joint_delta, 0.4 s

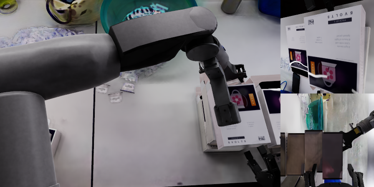R joints -81 8 15 -132 -87 -20 -40, 210 -205 174, 95 31 0, 0 -1 100, 70. L joints -100 10 107 -82 -7 -19 -43, 401 -174 195, 2 -56 -83, -3 83 -56, 39. Camera 124 95 803, 38 -3 -92, -5 -100 1

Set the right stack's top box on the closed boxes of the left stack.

R508501499497502500509500 L498503498483500512502493
